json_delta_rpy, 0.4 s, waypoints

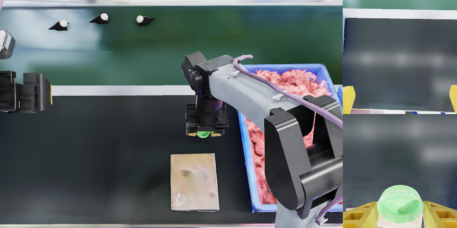R 334 -85 52, -1 0 -100, -2 -100 0, 39. L 272 282 309, 49 2 -87, 4 -100 0, 93. Camera -2 -2 702, 52 0 -86, 0 -100 0

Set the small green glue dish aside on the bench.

{"right": {"position": {"x": 55.6, "y": -12.7, "z": -22.9}, "rotation": {"roll": 0.1, "pitch": -0.6, "yaw": 1.7}, "grip": 0.38}}
